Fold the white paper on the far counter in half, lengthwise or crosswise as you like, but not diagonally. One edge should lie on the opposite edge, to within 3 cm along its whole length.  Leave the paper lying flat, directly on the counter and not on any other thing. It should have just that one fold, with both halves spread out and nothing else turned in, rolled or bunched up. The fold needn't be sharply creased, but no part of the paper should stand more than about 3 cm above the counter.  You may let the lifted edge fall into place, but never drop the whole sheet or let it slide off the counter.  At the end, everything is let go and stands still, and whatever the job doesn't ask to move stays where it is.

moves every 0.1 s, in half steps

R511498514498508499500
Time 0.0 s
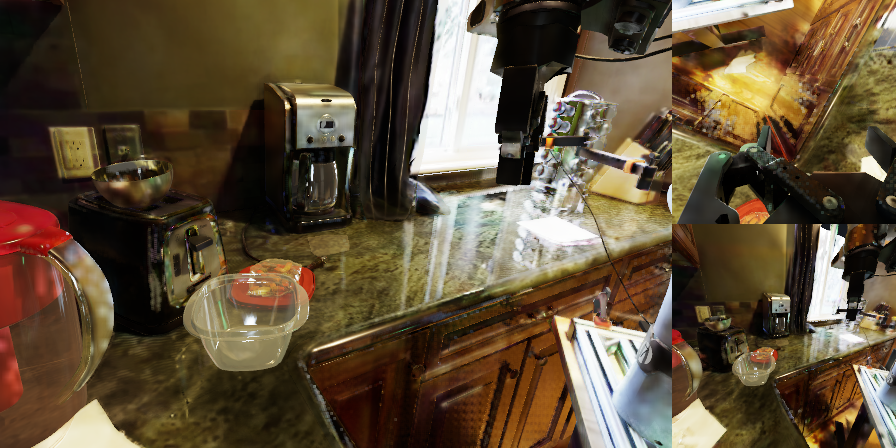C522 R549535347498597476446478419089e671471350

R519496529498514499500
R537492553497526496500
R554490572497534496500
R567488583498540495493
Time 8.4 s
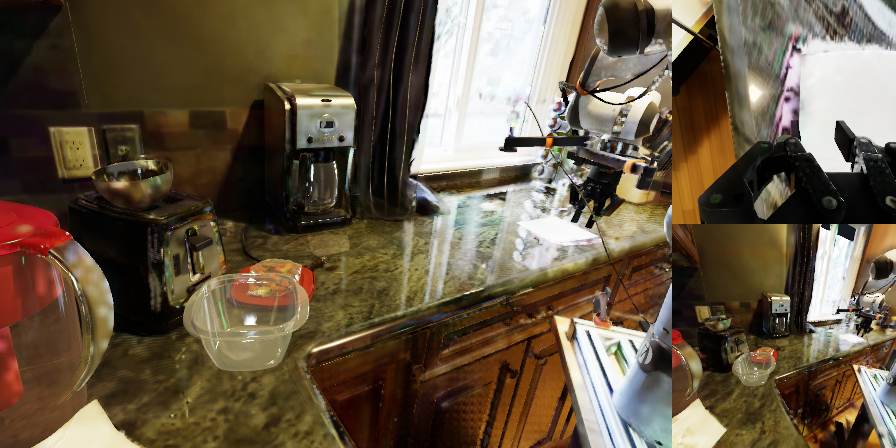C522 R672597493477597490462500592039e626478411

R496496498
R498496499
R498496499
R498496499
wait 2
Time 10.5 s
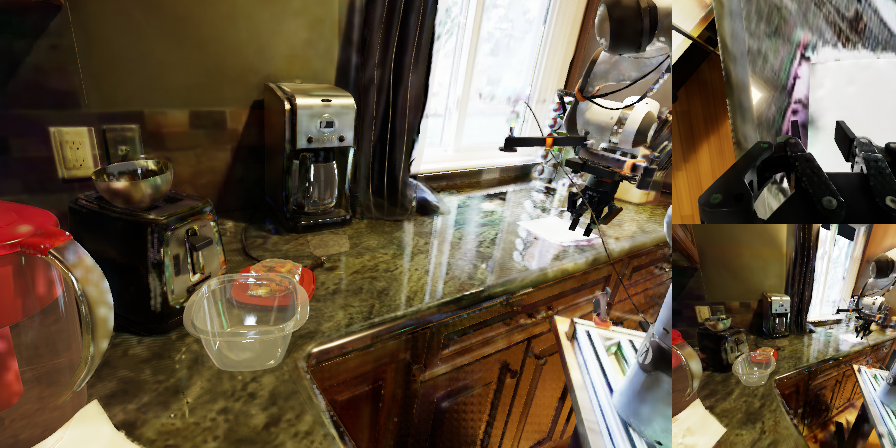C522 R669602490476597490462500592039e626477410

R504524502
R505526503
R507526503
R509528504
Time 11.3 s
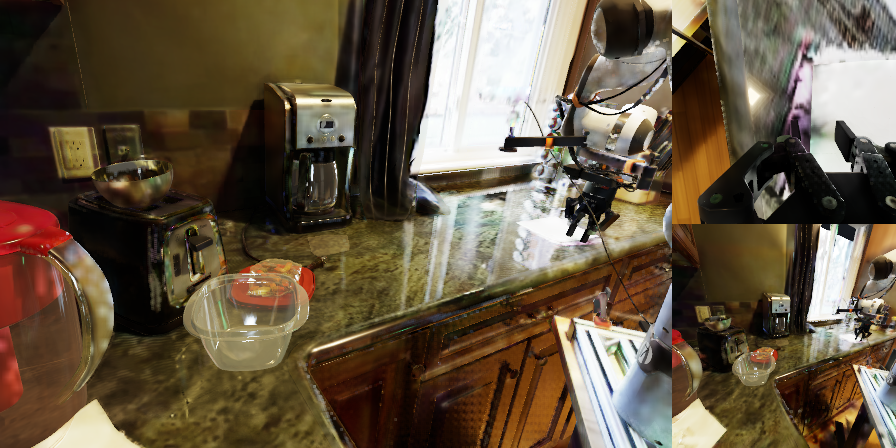C522 R668606490475596491462499593039e626478412

R511530505
R500500500500500500500
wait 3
R500500500
R500496500
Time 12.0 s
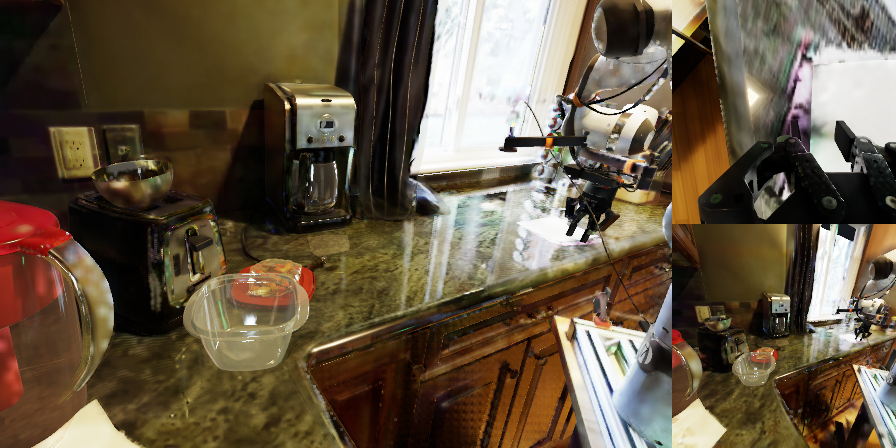C522 R668606490475596491462498592039e626478412

R500496500500500500461
R500496500500500500461
R501498498500500500464
R502500496498500499474
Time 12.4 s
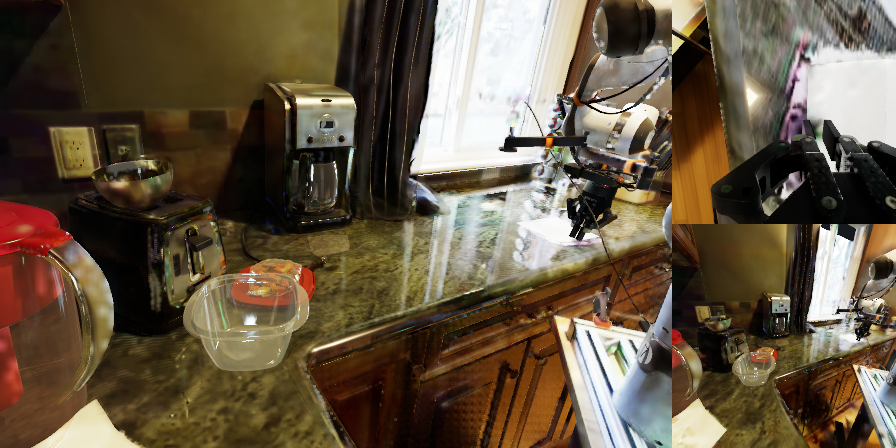C522 R668605490475596492462498592013e626478411

R502502496498500499484
R499502497498500499492
R501502498498500499492
R501500498498500499492
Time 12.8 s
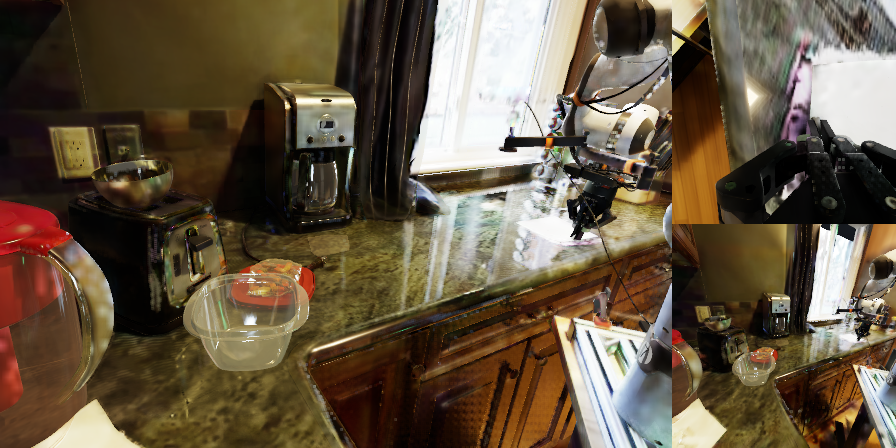C522 R668606490475596492462498592009e626478411

hold
hold
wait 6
R499484502
R498468504
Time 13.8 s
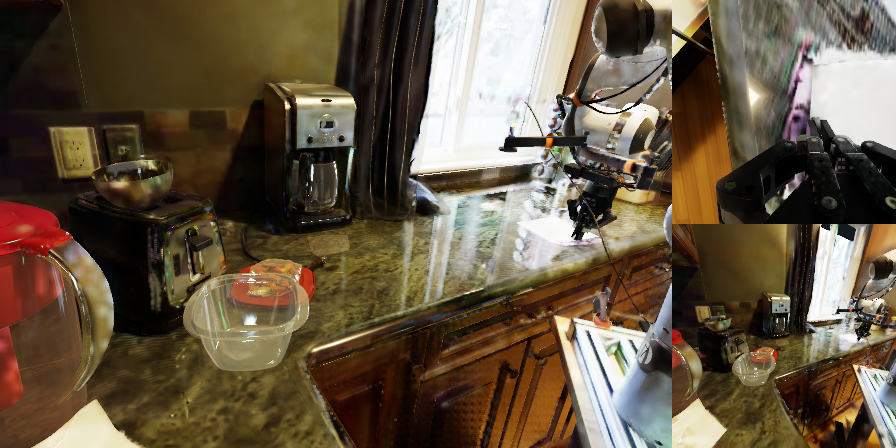C522 R668605489475596491462498592009e626478411

R496446513
R492424521
R484412534
R478408545
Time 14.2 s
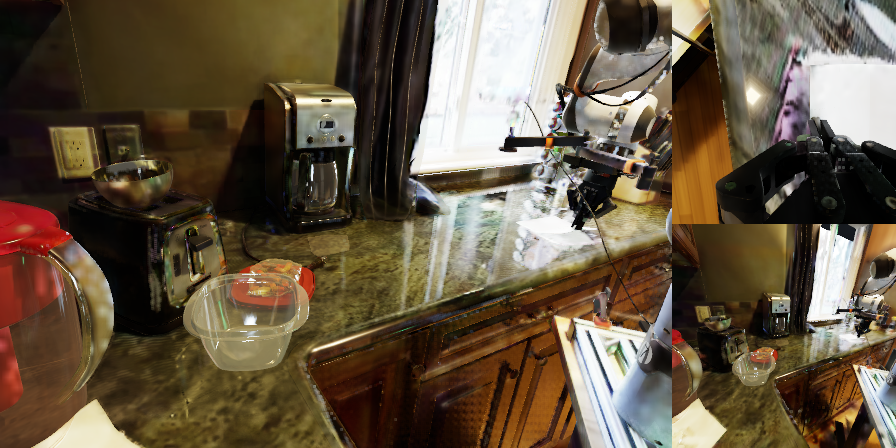C522 R668597492475596491462499592009e626477410

R472418558
R471432566
R468452576
R467470582
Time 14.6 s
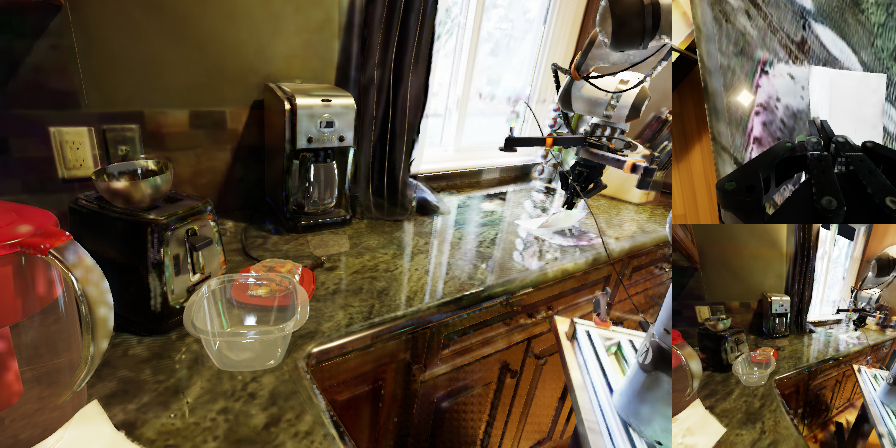C522 R663587501474596492462497592009e625477410

R468492589
R470510594
R474528596
R477540595
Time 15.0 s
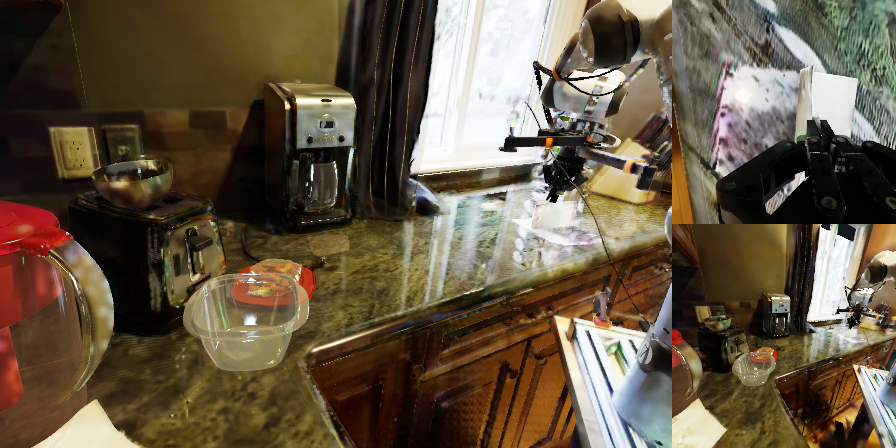C522 R657587513476597491461499592009e623482416

R482550584
R485552573
R489546559
R493540548
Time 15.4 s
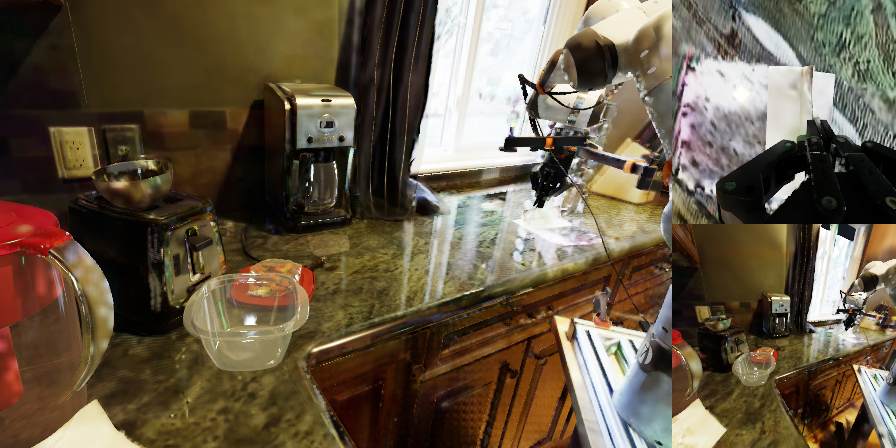C522 R654595521477597490461500592009e622490423

R494532539
R495526533502502505492
R495522529502502505492
R495518524502502505492
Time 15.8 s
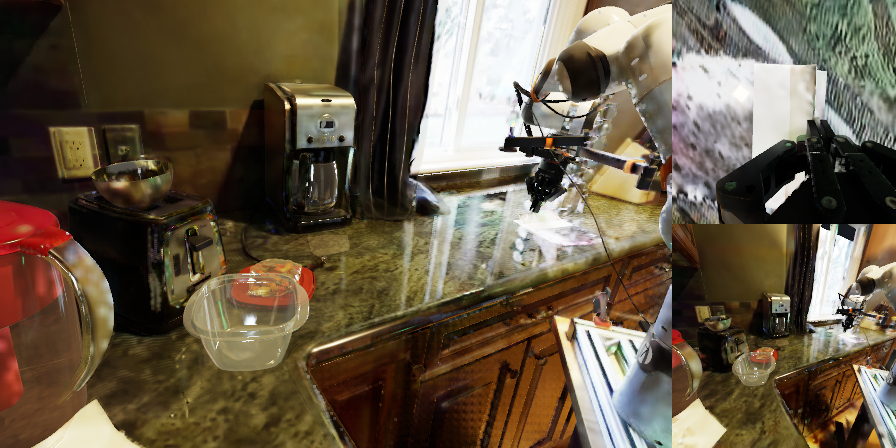C522 R654599523477597490461501592009e622494426

R496516522502502505492
R497516521504504506492
R497518521504504506492
R497518521504504506492
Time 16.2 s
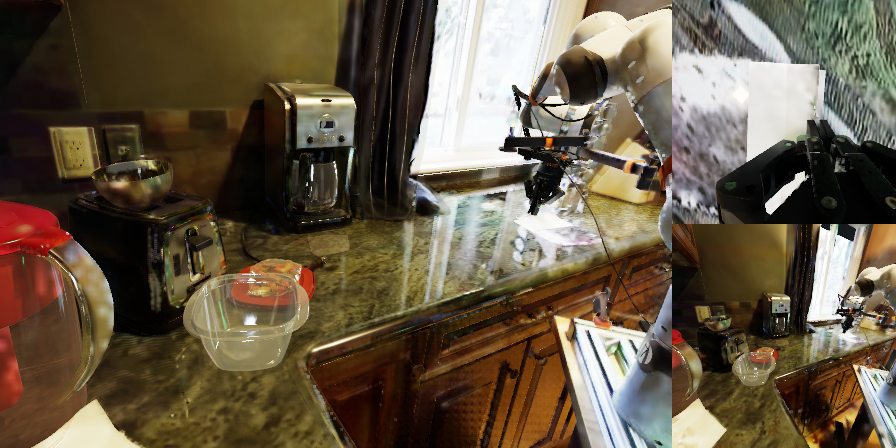C522 R653602524477597489461501592009e623496427

R499514521505502504492
R499508521505502504492
R499504521505502504492
R499502521505502504492
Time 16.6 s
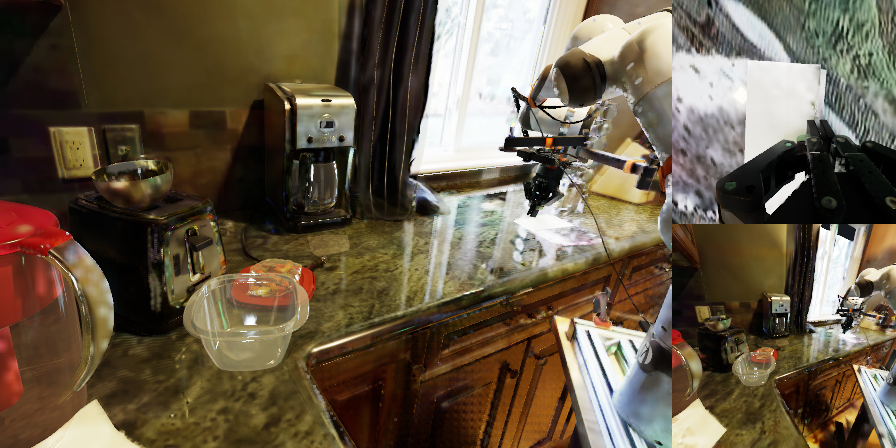C522 R653603524477597489461501592009e623497428

R499502520505502504492
R499502520505502504492
R501502516505502504492
R503502512
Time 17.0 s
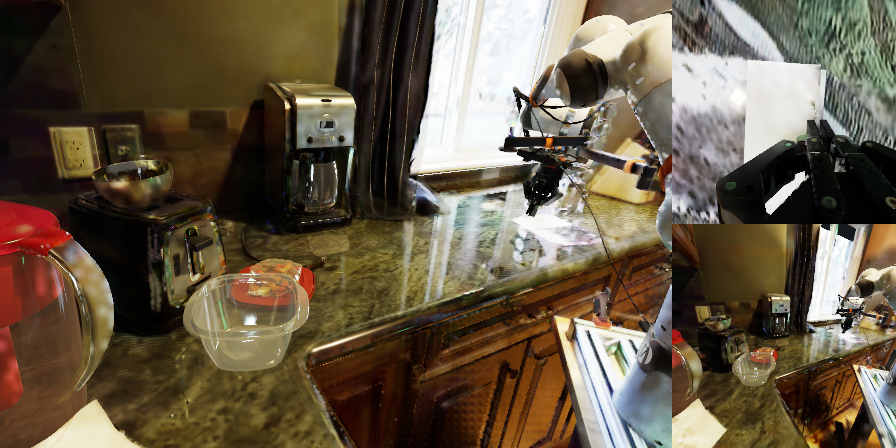C522 R653603526475596490462499592009e624497428

R503502508
R500502504
hold
hold
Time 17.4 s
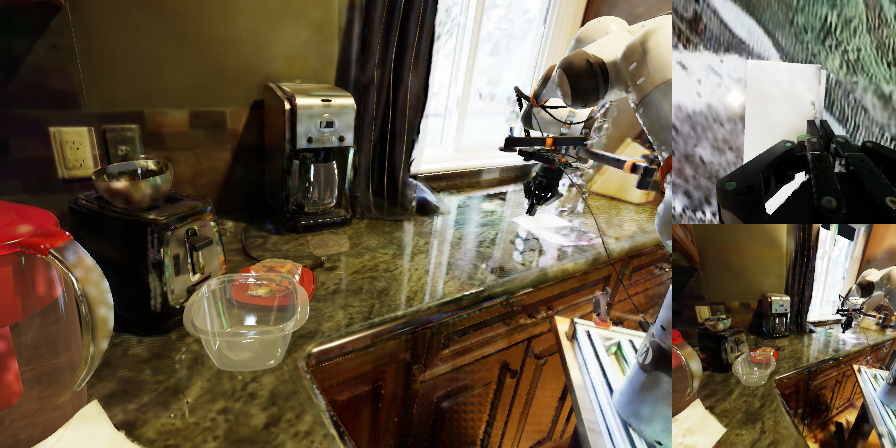C522 R653603527474596491462498592009e625497429

hold
hold
R500500500501500498527
R500500500499500497527
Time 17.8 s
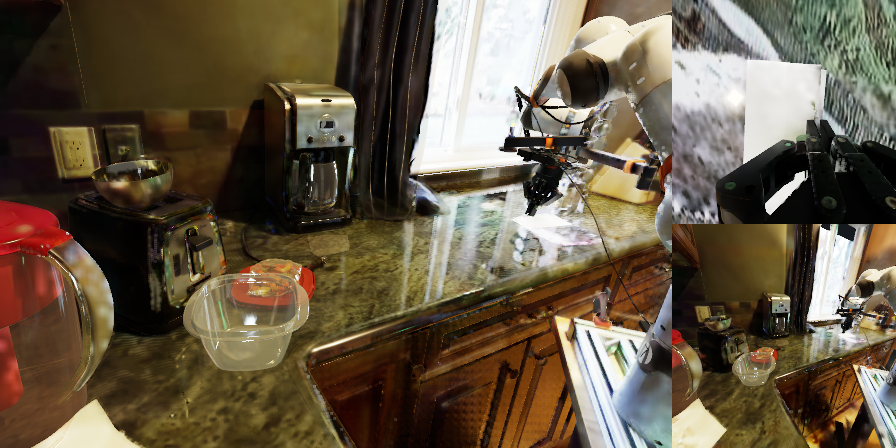C522 R653603527474596491462498592014e625497429

R500482500498500499527
R498464499498500499517
R499426497498500499507
R500392491
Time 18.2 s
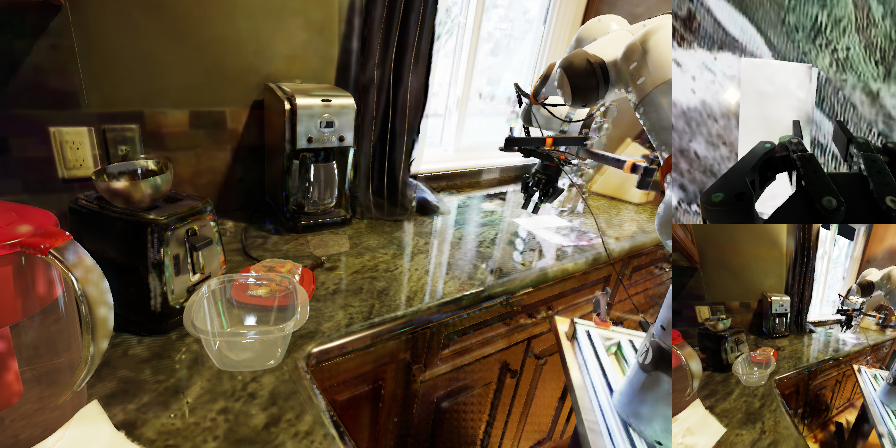C522 R653600529475597493462497592036e625496428

R499362484
R499348479
R498362477
R499386475494500499500
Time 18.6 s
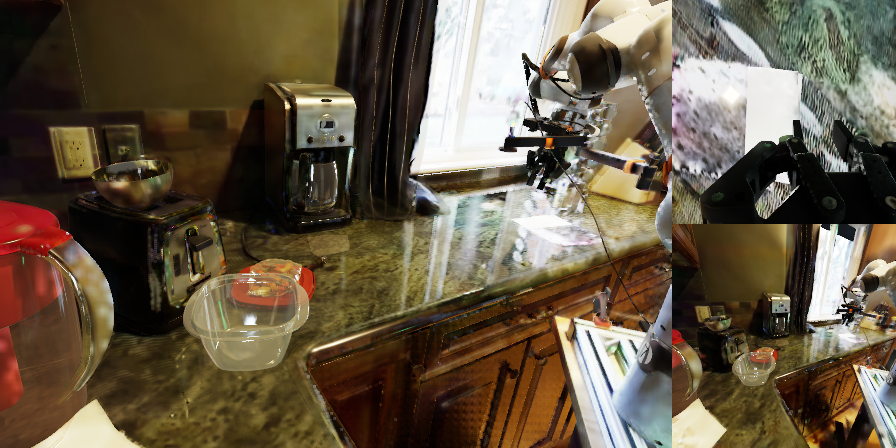C522 R653580530474596494462495592036e626491424

R499430475492500498500
R499464475492500498500
R501486476492502498500
R502494477492502498500
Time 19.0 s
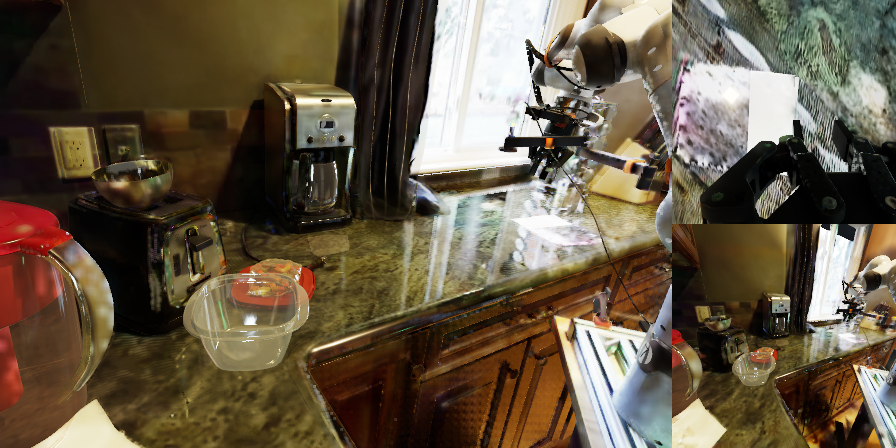C522 R653574530474596495462495592036e627489423

R502494477492500498500
R502494477492500498500
R501494480494500499500
R500492487
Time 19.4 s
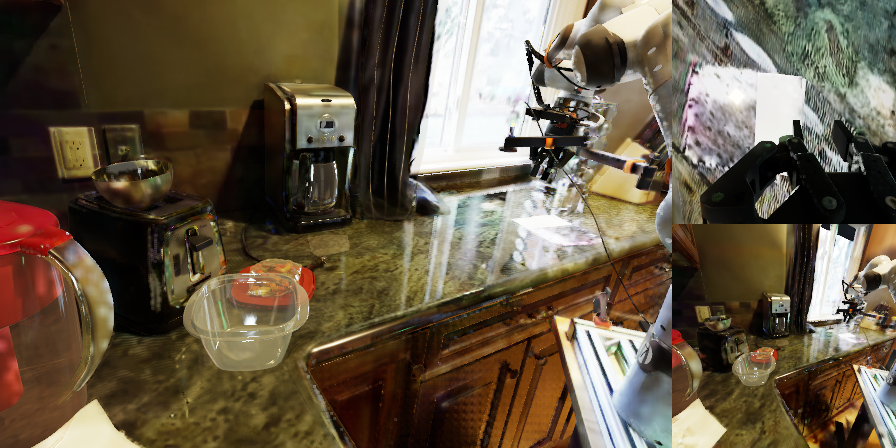C522 R653574528475596492462498592036e627489423

R500492491
R498492495
R497496496
hold
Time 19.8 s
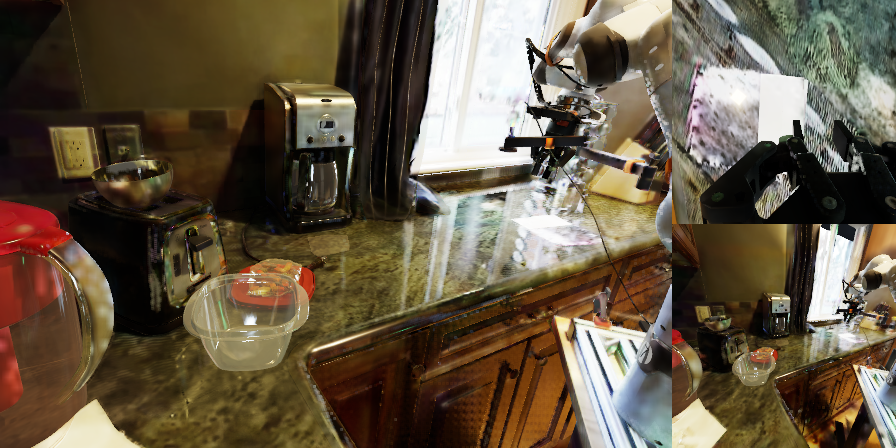C522 R653573527475596491462498592036e627488422

hold
R498504499
R501504498
hold
hold
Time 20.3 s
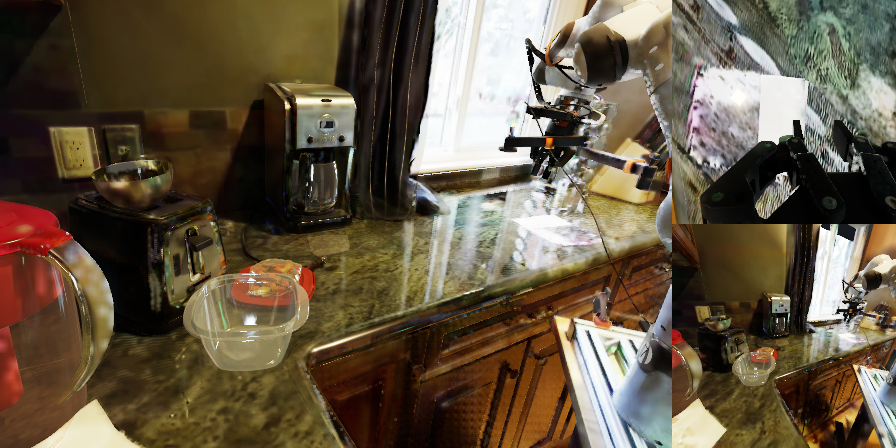C522 R653573527475596491462499592036e627488422

hold
hold
hold
hold
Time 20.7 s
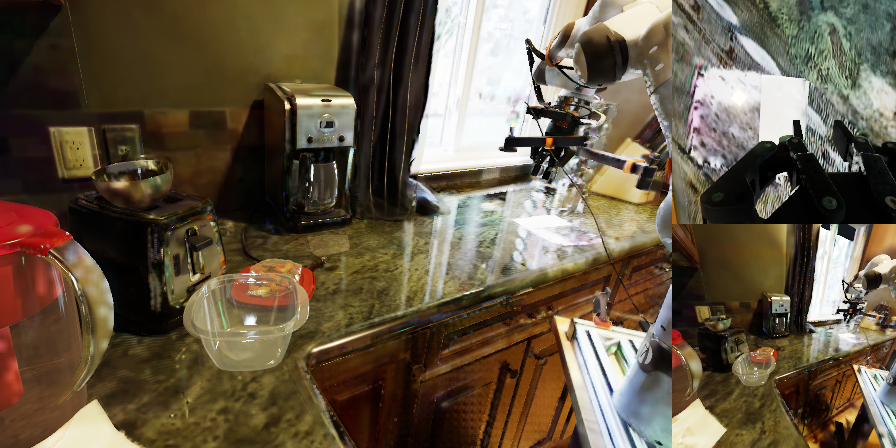C522 R653573526475596491462499592036e627488422

hold
hold
hold
hold
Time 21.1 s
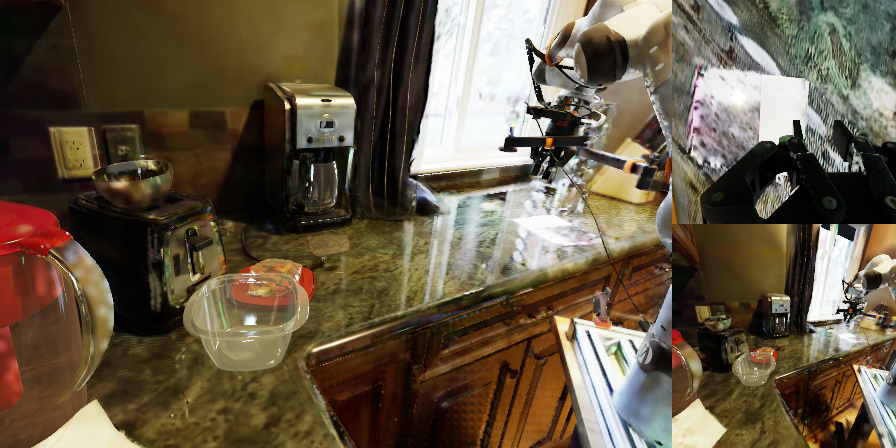C522 R653573526475596491462499592036e627488422

hold
hold
hold
hold
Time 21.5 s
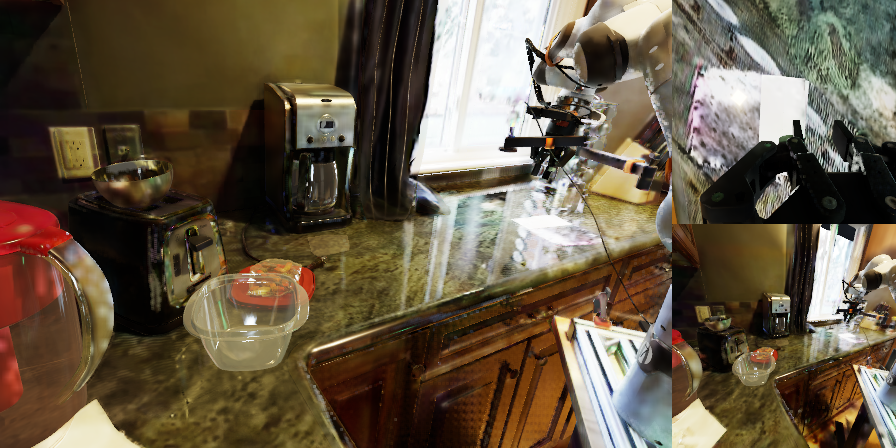C522 R653573526474596491462499592036e627488422

done
